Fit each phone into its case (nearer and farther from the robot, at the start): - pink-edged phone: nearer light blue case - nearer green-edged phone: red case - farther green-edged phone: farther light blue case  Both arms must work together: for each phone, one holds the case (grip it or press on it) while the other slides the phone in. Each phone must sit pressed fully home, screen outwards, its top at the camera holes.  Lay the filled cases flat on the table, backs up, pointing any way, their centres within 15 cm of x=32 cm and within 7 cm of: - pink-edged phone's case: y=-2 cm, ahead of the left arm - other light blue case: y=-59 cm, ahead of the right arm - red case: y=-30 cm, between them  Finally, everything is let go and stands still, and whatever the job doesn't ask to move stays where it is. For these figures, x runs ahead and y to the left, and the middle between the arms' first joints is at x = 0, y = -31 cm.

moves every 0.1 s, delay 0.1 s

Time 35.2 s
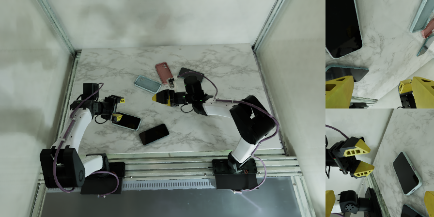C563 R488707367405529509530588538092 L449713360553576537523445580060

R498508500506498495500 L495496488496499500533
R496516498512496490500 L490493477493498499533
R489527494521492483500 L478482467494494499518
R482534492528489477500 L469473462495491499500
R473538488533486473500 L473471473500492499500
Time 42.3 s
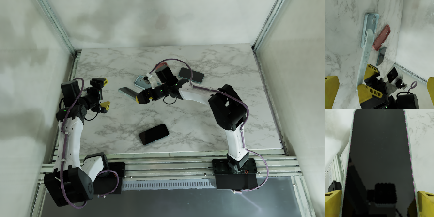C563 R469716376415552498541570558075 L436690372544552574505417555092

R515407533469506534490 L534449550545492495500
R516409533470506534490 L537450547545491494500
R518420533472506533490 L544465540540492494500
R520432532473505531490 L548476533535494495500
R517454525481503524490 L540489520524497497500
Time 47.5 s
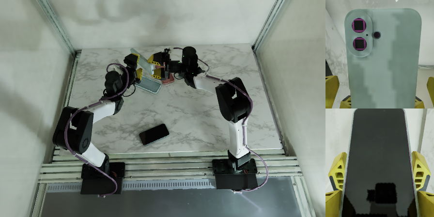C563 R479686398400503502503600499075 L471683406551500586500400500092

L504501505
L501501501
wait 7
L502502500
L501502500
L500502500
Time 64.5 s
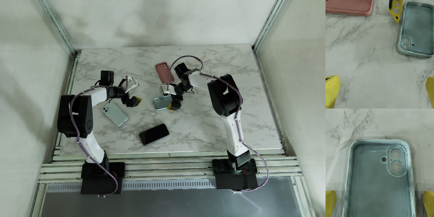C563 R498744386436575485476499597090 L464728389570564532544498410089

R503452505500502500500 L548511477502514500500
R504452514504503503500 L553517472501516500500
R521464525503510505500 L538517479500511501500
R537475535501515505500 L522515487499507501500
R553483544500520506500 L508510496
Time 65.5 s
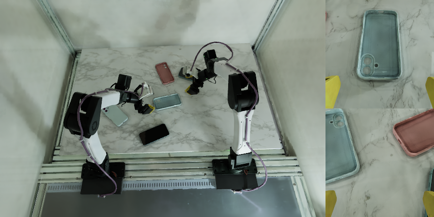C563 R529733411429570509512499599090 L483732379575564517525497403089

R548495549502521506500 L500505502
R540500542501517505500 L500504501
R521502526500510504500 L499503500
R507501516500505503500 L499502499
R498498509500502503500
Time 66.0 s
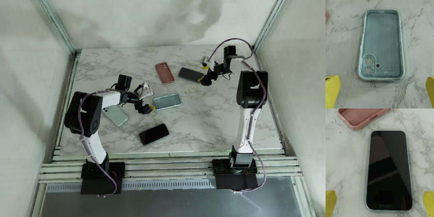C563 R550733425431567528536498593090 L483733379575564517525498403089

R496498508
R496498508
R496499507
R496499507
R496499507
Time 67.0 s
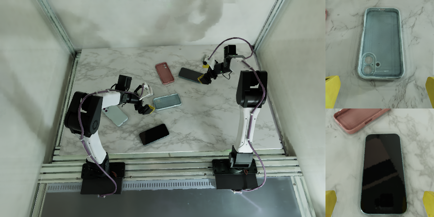C563 R549732427430565529538499593090 L482733379574564518525498403089

R498500500
hold
hold
hold
hold
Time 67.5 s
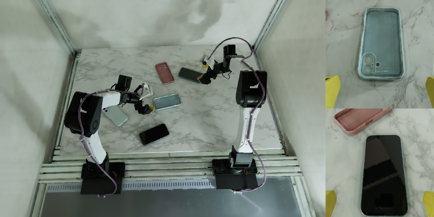C563 R549732427429565529537499593090 L482733379574564518525498403089

hold
R498507504501500499500 L507503506502499499500
R496513510 L513507512504499498500
R494520509 L517515509502500499500
R493523507499500499500 L518521504499501500500
R496515503 L512514503
R499508503 L507504506
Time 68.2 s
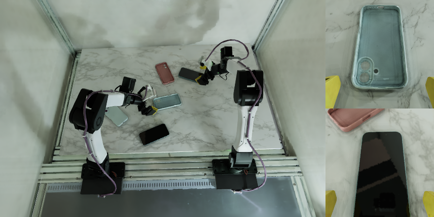C563 R546738429429565527536500593090 L487739380575565516523497403089

R502501503 L504497508
R502498504 L503496508
R502499503 L503497507
R502499503 L503497507
R500505506502501498500 L505501510503499498500
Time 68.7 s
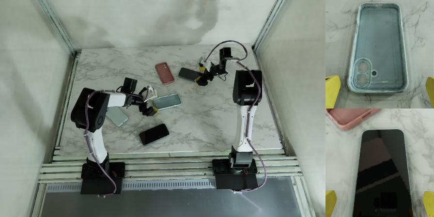C563 R546739429429565527536501593090 L487739380575565516524497403089

R499510509504501498500 L508506513505499498500
R497518505502501499500 L508514508503500499500
R495524500499500499500 L508518502500501500500
R497521496497500499500 L505512500
R499517495497500498500 L503505501
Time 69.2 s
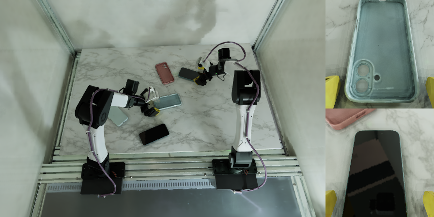C563 R544742432429564529536497593090 L489744381575564517524498403089

R501511495497501498500 L502502501
R502508496 L501502500
R501507496
R501507496
R501507496
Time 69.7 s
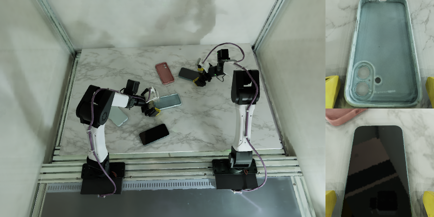C563 R544744431429565529536498593090 L490745382575563518523499403089

R500506496
R500505496
R500504497 L500501498
R500502498 L500501498
L499501499
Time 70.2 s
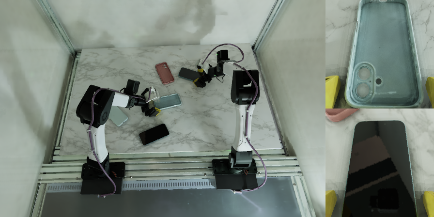C563 R544745431430566528537499593090 L490745382575563518523499403089

L500501499
L500501499
hold
L499501498
L499501498
L499501498
L499501498
L499501498
L499501499
L499501499
hold
R500501499500500500468 L499501499499500500479
R500501499500500500468 L500501499500500500479
R500501499500500500483 L500501499500500500488
R501501499500500500488 L500500499500500500495
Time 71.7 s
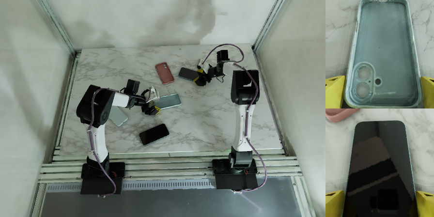C563 R544745431430566529537499593071 L490745382575563517523499403075

R501501499499500500488 L499501499499500500495
R500501499499500500488 L499501499499500500495
R501480495497500500490 L500501499500500500505
R501461491494500500490
R500439489496498499490
R499419489499496497490
R491420479506486492490
R481425470513476489490
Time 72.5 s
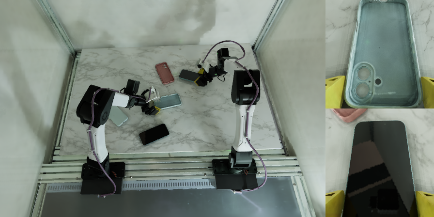C563 R545741426432571520537509593071 L490745382575563517523499403075

R468435455516466486490
R460446444516461484490
R457451441517460484490
R459453440518461486490
R465462453517470491490
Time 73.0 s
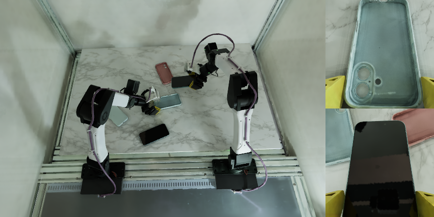C563 R530728408442581503497495600071 L490745382575563517523499403075

R471471468516479495490
R478495486513488499490
R482513500512494502490
R486518507511497503490
R487515509510498504490
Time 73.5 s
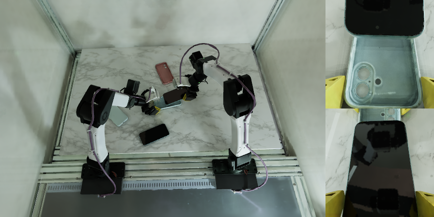C563 R519732392450586493473492596071 L490745382575563518523499403075

R488502512509498504490
R490495512508499504490
R491491510506499503490
R493490509505499503490
R494490509505499503490
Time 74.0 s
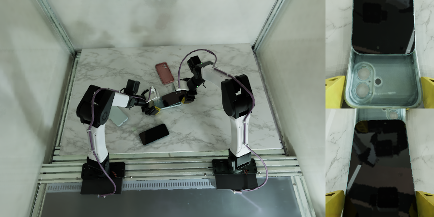C563 R518737392449586496472488595071 L490745382575563518523499403075

R494489509505499504490
R494490508504499503490
R495490507504499503490
R495490505503499503490
R496491505503499503490
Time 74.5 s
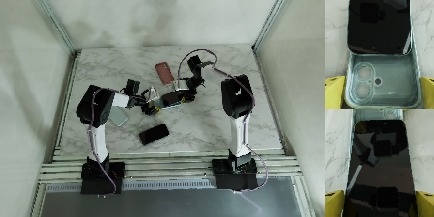C563 R517736393449586498472486595071 L490745382575563518523499403075

R496491504502499503490
R496492503
R497494501
R499497500
R500498499
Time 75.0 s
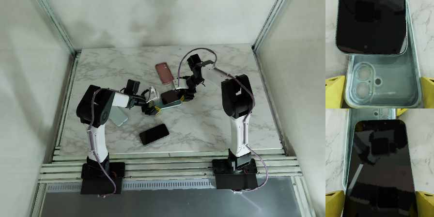C563 R516735394447585499472484595071 L490745382575563518523499403075

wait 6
R501504499500501497490
R502508499499501495490
R500511498499501495490
R499515498498500495490
R500514495497500495490
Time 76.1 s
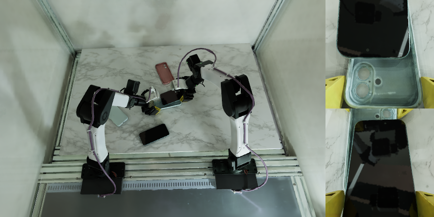C563 R515734394447585498471483594071 L490745382575563518523499403075

R502514491495500496490
R503514485494500496490
R504514480493500496490
R500515479491501496490
R496513480490502497490
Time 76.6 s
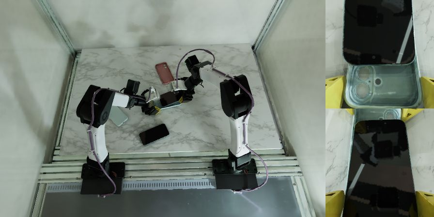C563 R514735392447585497469484594071 L490745382575563518523499403075

R485511483489503499490
R476512481487503500490
R470513481486502502490
R470515484486501503490
R478520486483502507490
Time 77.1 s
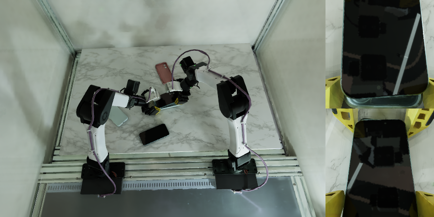C563 R507735389445583494469487594071 L490745382576563518523499403075

R486522489481502510490
R497523493483504508490
R502524495485504505490
R503520494488503502514
R503518494490503500512
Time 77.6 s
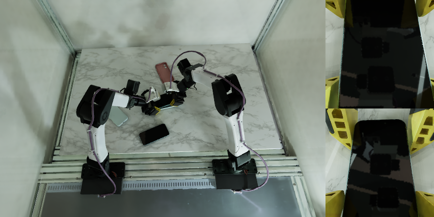C563 R502738388437576485471494595072 L490745382576563517523499403075

R503516495492502499509
R505518495492503497500
R506519496493503497500
R506520496493503496500
R508510493491503495500
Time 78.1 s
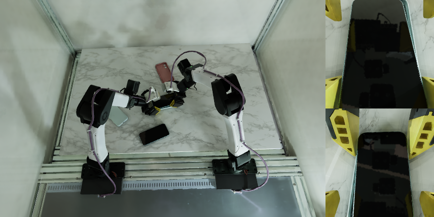C563 R501738387435574483471496596083 L490745382576563517523499403075

R509497490491502495500
R503480498496503499500
R497472504500503503500
R494475506501504506500
R492478507502504508500
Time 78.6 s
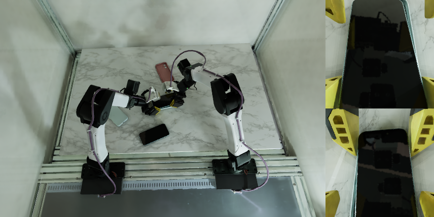C563 R501738387435574481473502596083 L490745382576563517523499403075

R494482505503504507460
R496485504503503506460
R498491504504502504460
R499494505505502504479
R502509504505502501488
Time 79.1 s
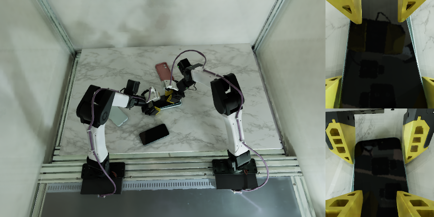C563 R499737388431570482476502597029 L490745382576563517523499403075

R506524502504502498500
R510534497501502494500
R514543494498502491500
R515542493497502490500
R516544491496502489500
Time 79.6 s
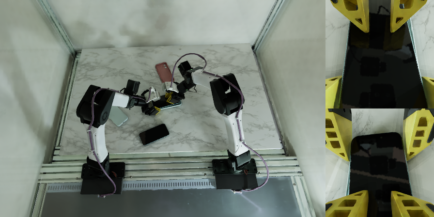C563 R499740388429569483477500597022 L490745382576563517523499403075

R516544491496502488500
R515543491496502488500
R515543491496502487500
R516543491497502487500
R516543492497502487500
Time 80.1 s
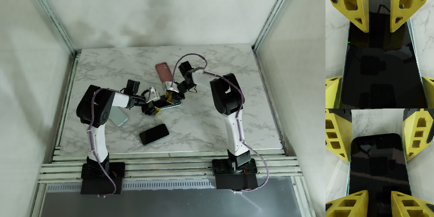C563 R499740388428567483477500597022 L490745382576563517523499403075

R516543492497502487500
R517543492497502486500
R516543492497502486500
R518535487494502486500
R521527483492501485500
R521505484494496491500
R522483485496491498500
R526480496498491501540
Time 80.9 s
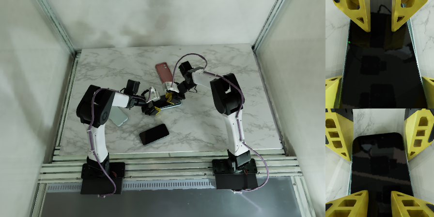C563 R500740387429568481476502597022 L490745382576563517523499403075

R525477512503492506540
R518487511502495505540
R511499502499497502532
R505506491497497500522
R501505489497497499507
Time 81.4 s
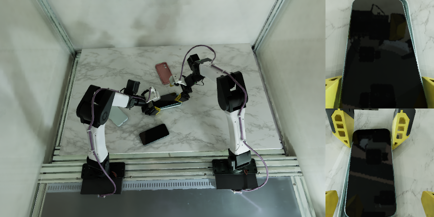C563 R508733394427565482473496596089 L490745382576563517523499403075

R500503490497497499500
R500503490497497499500
R500503490497497499500
R500503491498497499500
R500502493
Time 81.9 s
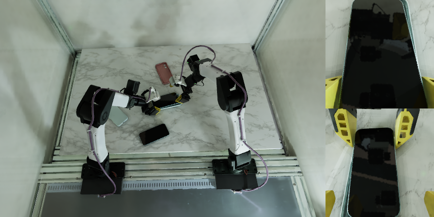C563 R508734393427565480472498596092 L490745382576563517523499403075

R499501494
R499501496
R499501498
hold
hold
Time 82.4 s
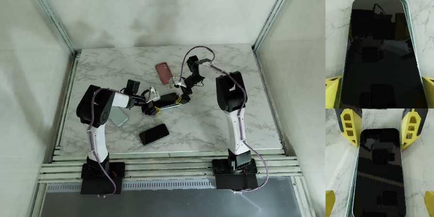C563 R508734391428565478470499595092 L490745382576563517523499403075

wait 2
R493502505504501504500
R486504510509502507500
R485509502507501506500
R487512492504500504500
R490504495503501503500
R494498501503501503500
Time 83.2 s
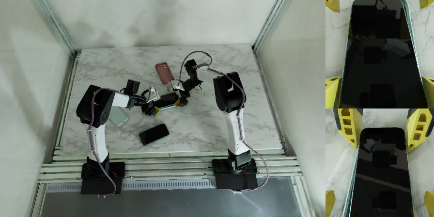C563 R505739388426564478468496595092 L490745382576563517523499403075

R496492507504502503500
R497491508504502503500
R498491508504502502500
R498491507504502502500
R498496507504502502500
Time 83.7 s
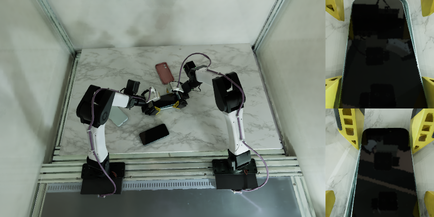C563 R504740388426563478468496595092 L490745382576563517523499403075

R498501507504502502500
R500505503503501501500
R501508500501501500500
R502507499
R502505499
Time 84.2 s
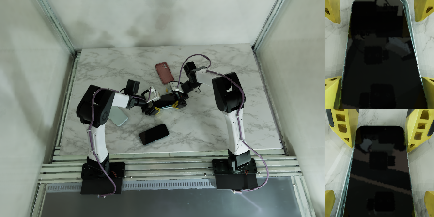C563 R503741389425563481470493595092 L490745382576563517523499403075

R501503499
R501503499
R502503499
R502503498
R502503499
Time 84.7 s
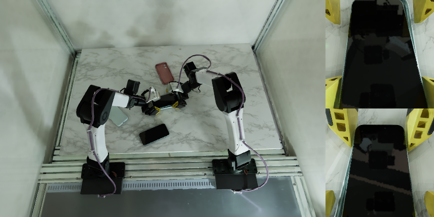C563 R503742389424563481470492595092 L490745382576563517523499403075

R501502499
hold
hold
R501500500500500500466
R501500500500500500466
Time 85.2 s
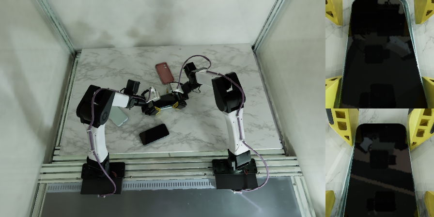C563 R504742389425563480470493595085 L490745382576563518523499403075

R500500502500500500481
R500499503502499500487
R500499503502499500487
R499499503502499501487
R499499503
R499499503
R499499503
R499499502
R499499502
R499499502
R499499502
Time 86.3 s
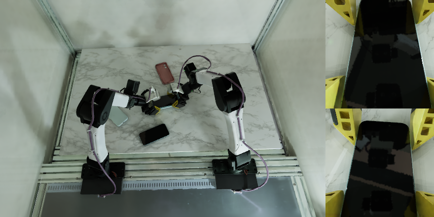C563 R504743388425563480470495595072 L490745382575563518524499403075

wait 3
L500500498
L500500498
R504492496498500499490 L500500498
R509484493496499499490 L500500498
R515473498498500496490 L500500498
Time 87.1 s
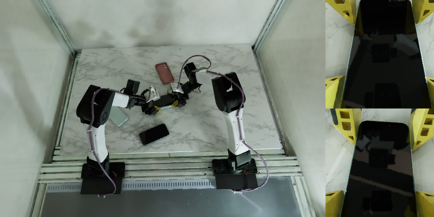C563 R504742389425563480469494595072 L490745383575563519525499403075

R521463502500501494490
R528463510507504486490 L498501499
R534465517513506477490 L496503499
R533460519519506474490 L494504498
R532456521522507472490 L493505497500501503500
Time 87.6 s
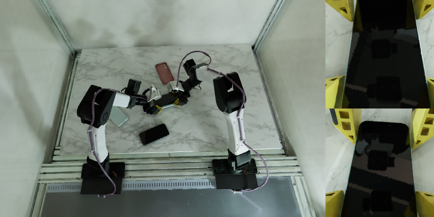C563 R507739390434573481468495595072 L492744382576562518524499403075

R519464518519506482490 L495501499
R508474518516506491490 L496500500
R504495509508505495490 L497500500
R503512502503505497490 L497500500
R503515496500505497490 L497500500
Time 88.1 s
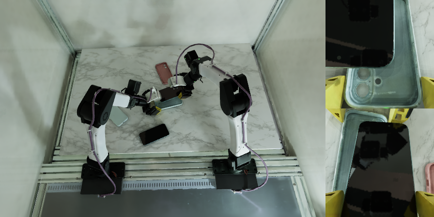C563 R512731397446584499467480593072 L491745382576563517522500403075

R504516490497505497490 L497500500
R504509492497505497490 L498500500
R503505493497504497490 L498500500
R502504494497504497490 L498500501
R502504493497504497490 L498500501
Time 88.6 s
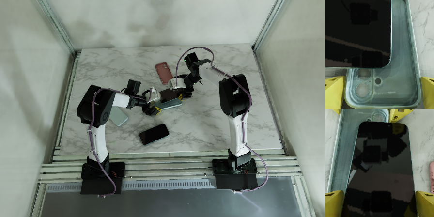C563 R513734396446584499468480592072 L491745382576563517522499403075

R502504493497504497490
R502504493497504497490
R502503493497504498490
R502501495498503499490
R502500496
R502500497
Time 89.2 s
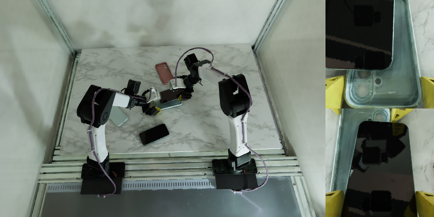C563 R513735396447585499470482594072 L491745381576563517522499403075

R502500498
R502500498
R502499499
R502499499
R502499499
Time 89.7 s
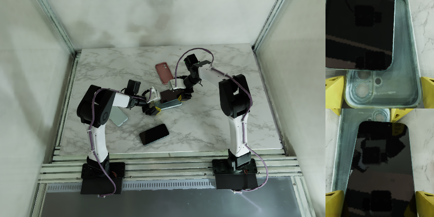C563 R513735395447585500471482594072 L491745381576563517522499403075

R502500499
R502500499
R502500499
R502500499
R502500499
R502500499
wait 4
R502498498499500499490
R503496496498499499490
R505495493499497499490
R506493491500494499490
